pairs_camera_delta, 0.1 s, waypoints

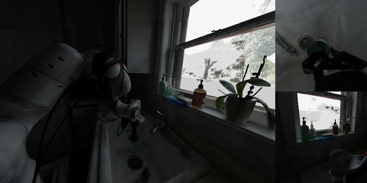R -36 396 761, -5 98 19, -12 -19 97, 30. Camera 477, 3 -98 -22

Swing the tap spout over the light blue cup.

position x=+0 y=-3 z=+2 rotation rx=-0.3 ry=+0.0 rz=-0.2 grip=-1
